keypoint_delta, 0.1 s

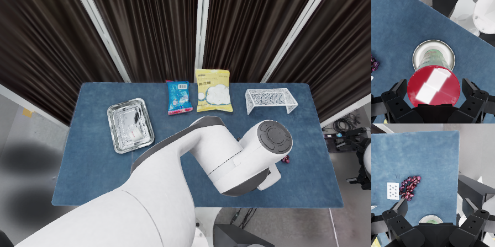R 430 544 100, 0 100 -2, -2 -2 -100, 85. L 158 676 117, -1 100 1, -87 0 -50, 85. Camera 857, -2 93 38, 100 2 0

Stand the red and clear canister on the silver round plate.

R500500500500500500500500500 L501442500500499496500501496
